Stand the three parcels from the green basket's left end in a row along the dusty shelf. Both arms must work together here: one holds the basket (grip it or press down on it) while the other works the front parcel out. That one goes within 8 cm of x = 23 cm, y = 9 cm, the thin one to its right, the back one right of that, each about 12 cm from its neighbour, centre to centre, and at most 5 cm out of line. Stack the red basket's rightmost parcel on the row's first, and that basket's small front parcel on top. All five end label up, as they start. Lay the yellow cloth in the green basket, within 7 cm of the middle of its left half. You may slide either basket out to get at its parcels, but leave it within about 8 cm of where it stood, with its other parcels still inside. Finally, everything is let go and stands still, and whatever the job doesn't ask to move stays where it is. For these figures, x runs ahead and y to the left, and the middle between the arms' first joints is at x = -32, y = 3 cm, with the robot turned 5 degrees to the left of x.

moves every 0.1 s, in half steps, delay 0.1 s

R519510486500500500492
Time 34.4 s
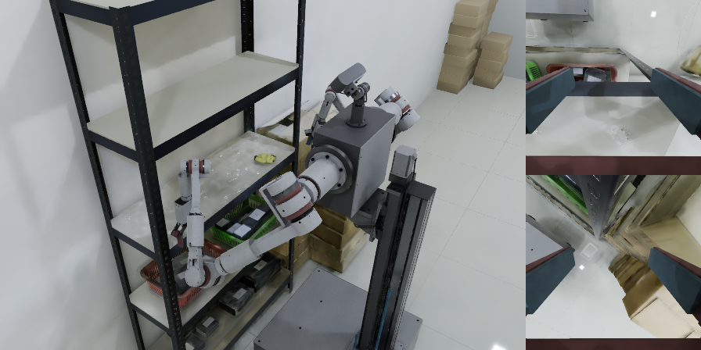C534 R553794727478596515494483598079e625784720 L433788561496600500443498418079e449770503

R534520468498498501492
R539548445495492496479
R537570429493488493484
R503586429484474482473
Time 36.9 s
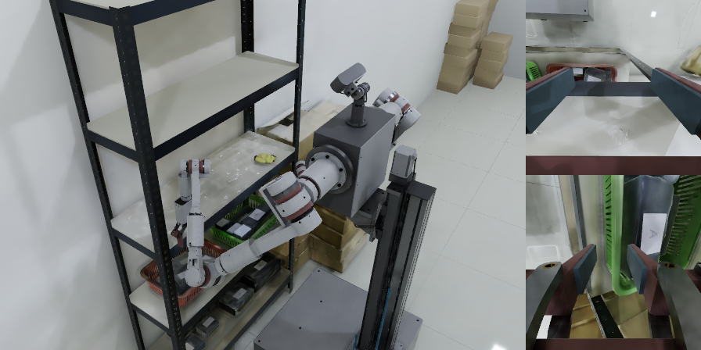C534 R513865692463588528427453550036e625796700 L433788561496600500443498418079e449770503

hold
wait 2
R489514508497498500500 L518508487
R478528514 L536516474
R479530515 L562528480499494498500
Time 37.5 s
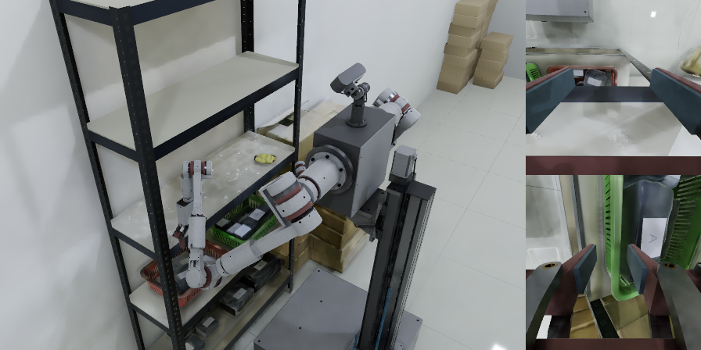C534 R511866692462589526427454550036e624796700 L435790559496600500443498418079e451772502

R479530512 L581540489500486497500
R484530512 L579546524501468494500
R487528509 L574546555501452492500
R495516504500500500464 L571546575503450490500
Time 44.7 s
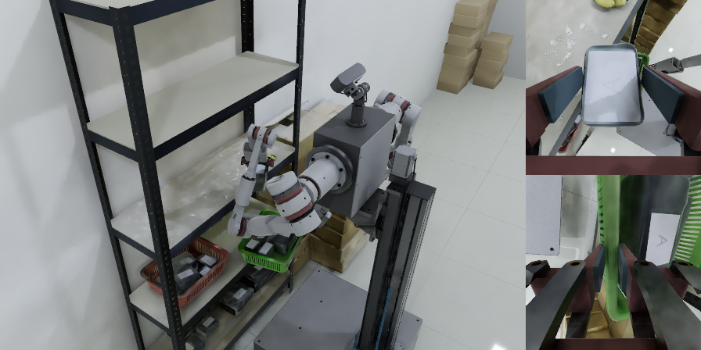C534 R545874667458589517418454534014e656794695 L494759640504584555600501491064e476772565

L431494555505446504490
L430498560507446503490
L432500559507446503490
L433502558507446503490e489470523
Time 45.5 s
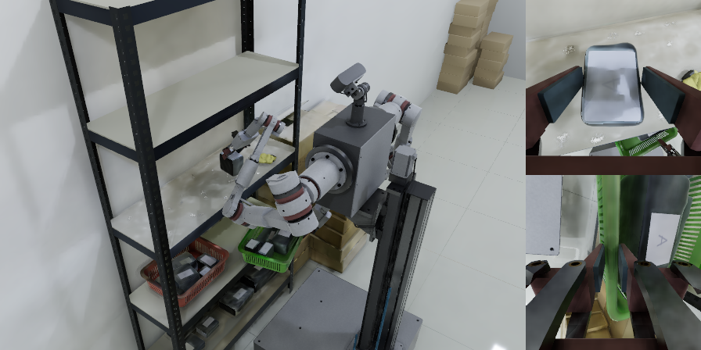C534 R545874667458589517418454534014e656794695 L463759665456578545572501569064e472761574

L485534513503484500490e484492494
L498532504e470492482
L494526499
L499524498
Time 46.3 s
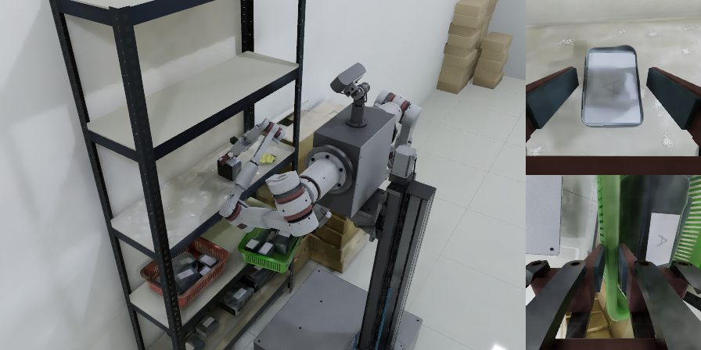C534 R545874667458589517418454534014e656794695 L460768668451577542565500576075e470761572

hold
hold
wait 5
L510482490
L522464482
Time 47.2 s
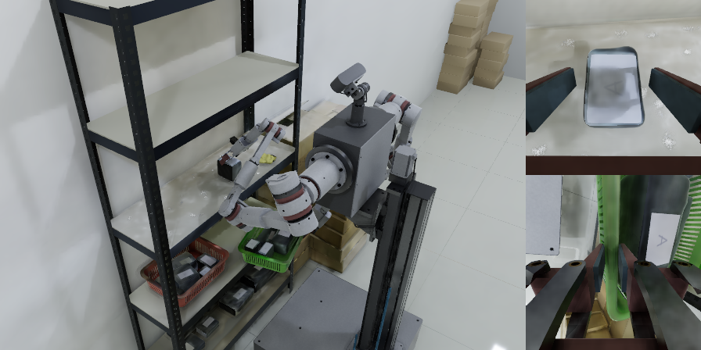C534 R545874667458589517418454534014e656794695 L460768667451577541564501576077e470760573

L540462474500508500500
L556466462499516498500e486486501
L571510454495534496500e477512468
L578548451493550497500
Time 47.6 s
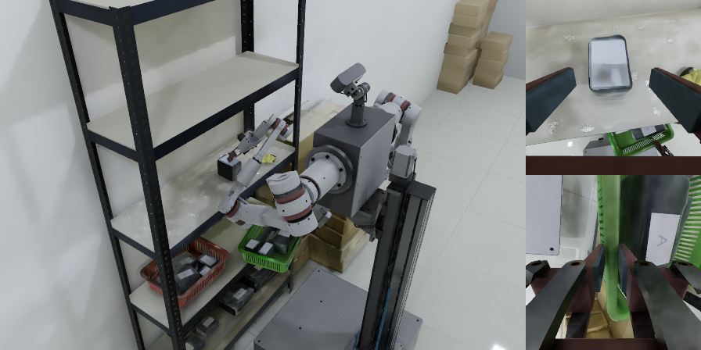C534 R545874667458589517418454534014e656794695 L471761661456578545572500569077e469759572

L582564446492552496496
L581568444492552496500
L577574447492552496494
L576578448489550495500
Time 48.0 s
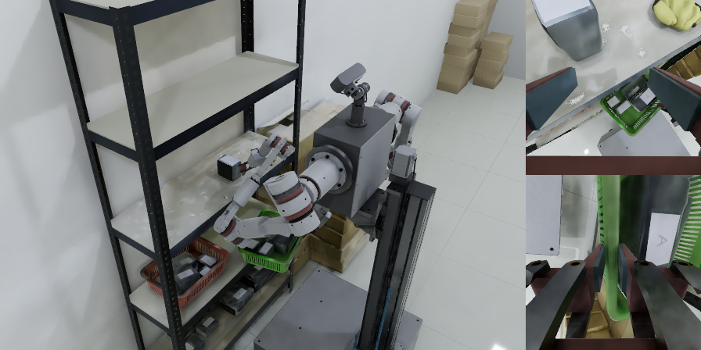C534 R545874667458589517418454534014e656794695 L489774650479581554594502535074e466769558

L565584453489550495495e514554421
L555586460492552496500e515552415
L544600468498546494500
L531608475505540496500
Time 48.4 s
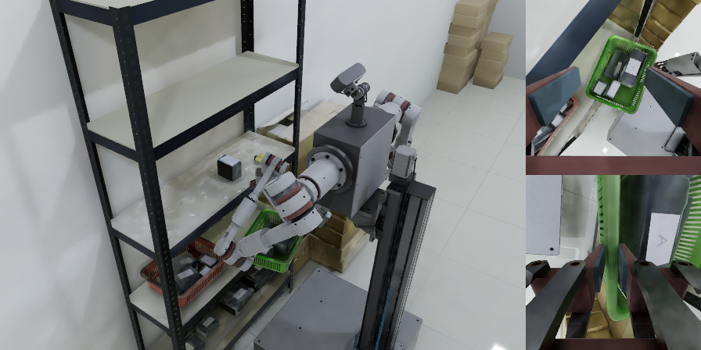C534 R545874667458589517418454534014e656794695 L503792642503584554600500494069e467780540

L512618482506536498500e521538382
L497624492508534497500e526532393
L484626494508530494500
L470624497506528495500
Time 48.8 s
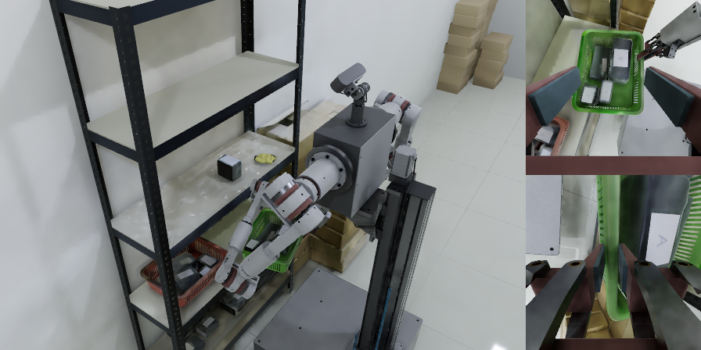C534 R545874667458589517418454534014e656794695 L507817640521580556593500464069e469786517

L452614495511516495500
L437604494519506492500e513504432
L424598490520496490500e524508434
L414590493521486488500
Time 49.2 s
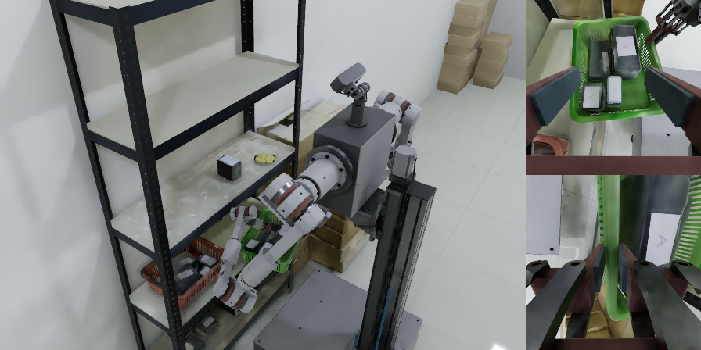C534 R545874667458589517418454534014e656794695 L498838640532573561588501453069e469786504

L444586504513490491500
L471586514502494496500
L493562517
L506540515
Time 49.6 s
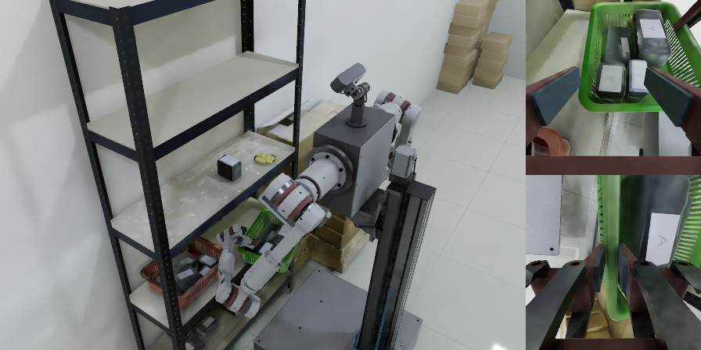C534 R545874667458589517418454534014e656794695 L484858641531565570592500460069e472787499

L504520509
L501504502
hold
hold
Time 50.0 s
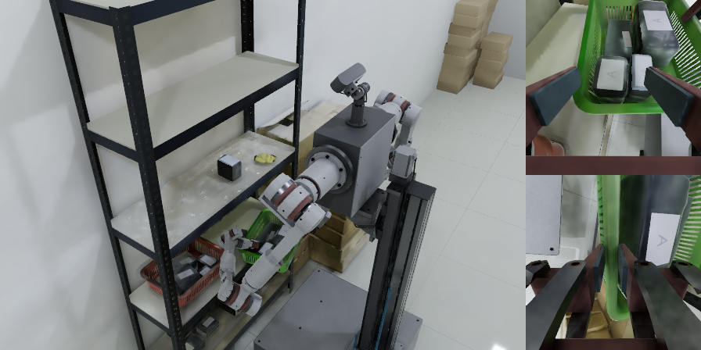C534 R545874667458589517418454534014e656794695 L485862642531565570592499460069e473788502

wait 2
L504518512
L508538524
L511540526
L512534523
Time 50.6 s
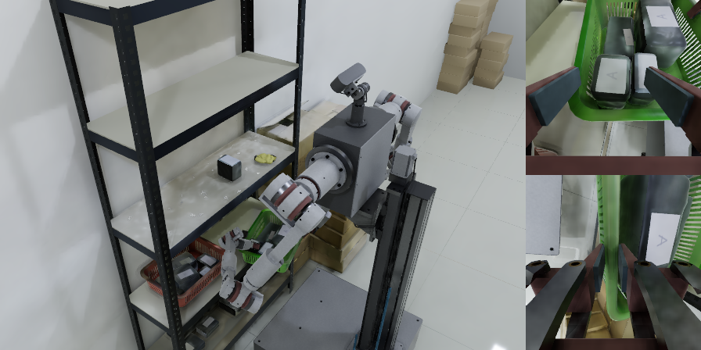C534 R545874667458589517418454534014e656794695 L486867646531564570592500460069e474789506

L511528519
L507526517
L505520514
L507512510
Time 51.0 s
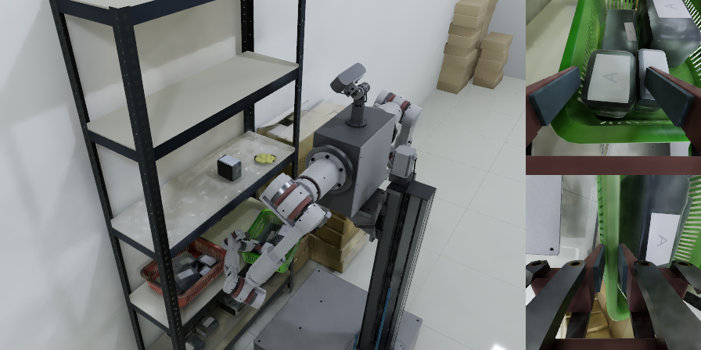C534 R545874667457589517418454534014e656794695 L488873650531564570592499460069e477790512

L504506505501500502460
L500502500501500502460
L500500500500500500460
L500500500500500500460
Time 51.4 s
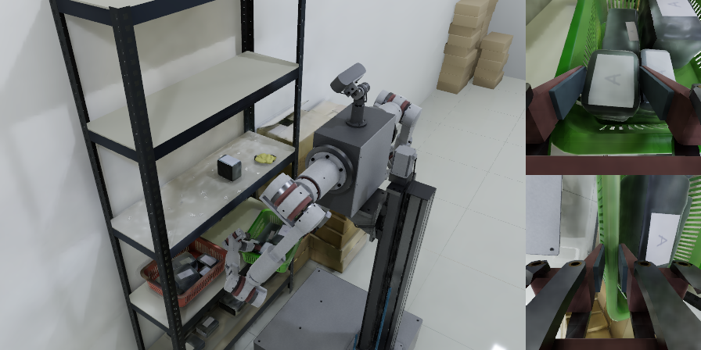C534 R545874667457589517418454534014e656794695 L488874651530564570592500460057e477791513

L500500500500500500460
L500500500500500500460
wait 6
L500476500
L500452500
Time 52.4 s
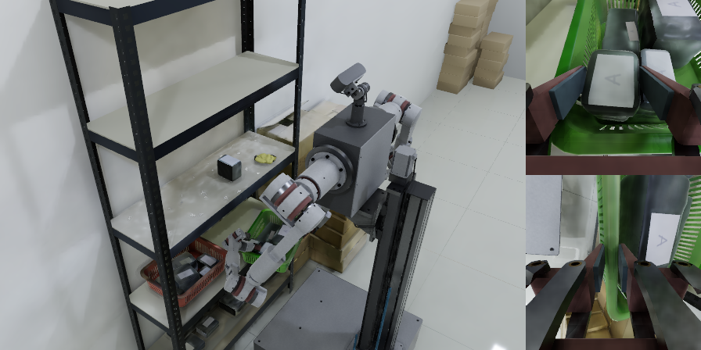C534 R545874667457589517418454534014e656794695 L488873651531564570592500460057e477790513

L502428499
L500412497
L518404487502508499490
L537402476503518498490
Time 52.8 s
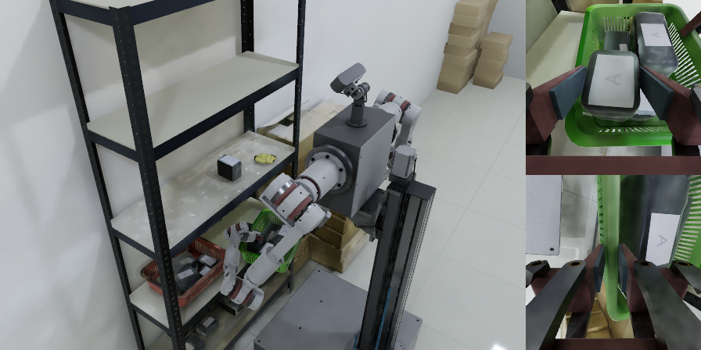C534 R545874667457589517418454534014e656794695 L491858650532564569591500458057e474789508

L555410463504526499490e484490474
L568414454506530498490e487490475
L571410461506534495490
L569410465505538496490
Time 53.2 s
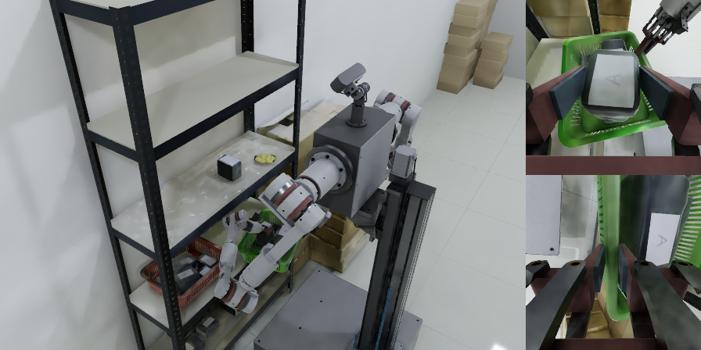C534 R545874667457589517418454534014e656794695 L504838642548561563580499440057e469786504

L559400487502528499490
L555394505500516500490
L548392522498506504490e490494554
L542390534497498507490e495496572
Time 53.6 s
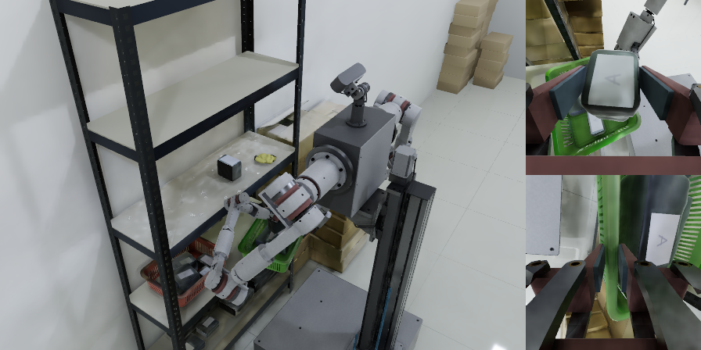C534 R545874667457589517418454534014e656794695 L517817639558561554569498427057e462781510

L538388546497498507490
L535392552496498505490
L530390559497498507490
L529392558497498507490e500462620
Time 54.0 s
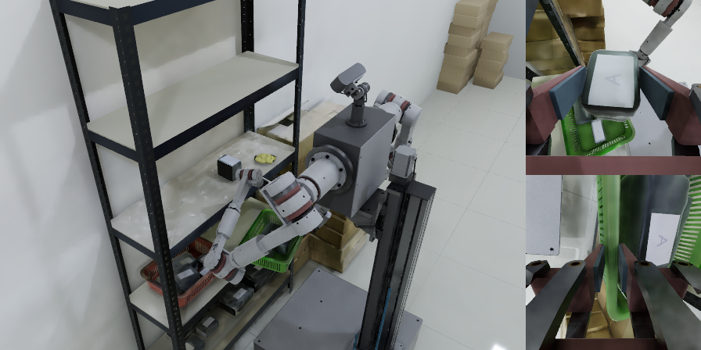C534 R545874667458589517418454534014e656794695 L524794649554566552571498429057e460777530

L527390562497496507490e507454623
L528390563496496505490
L520396572496498508490
L510402579496496508490
